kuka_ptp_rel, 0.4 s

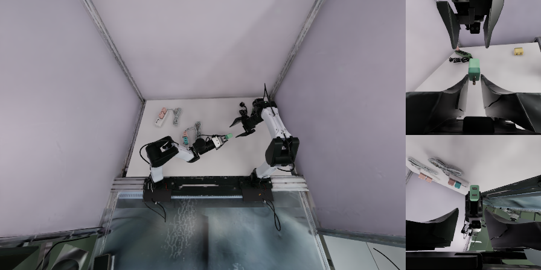R joints 1 92 83 -81 -34 59, 265 -182 218, 1 55 -83, -84 -45 -31, 62. L joints -60 108 41 71 4 18, 247 -123 164, 43 -90 7, -85 -43 -31, 26. Camera -190 -9 958, 50 3 -86, 0 -100 -4

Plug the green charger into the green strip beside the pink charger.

R: PTP_REL {A1 0.86, A2 0.37, A3 -6.50, A4 6.68, A5 -0.43, A6 1.87}
R: GRIP(63.6)
L: GRIP(10.7)
